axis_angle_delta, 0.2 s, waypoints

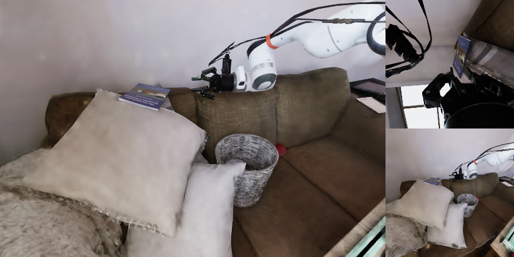R 782 275 515, 39 92 -6, -7 -4 -100, 44. Camera 78 723 862, 69 -45 -57, -51 -86 7

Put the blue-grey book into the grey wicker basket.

position: 0.9 -0.1 0.3; rotation: 0.61 0.35 -0.71 1.4; gripper: 4.4
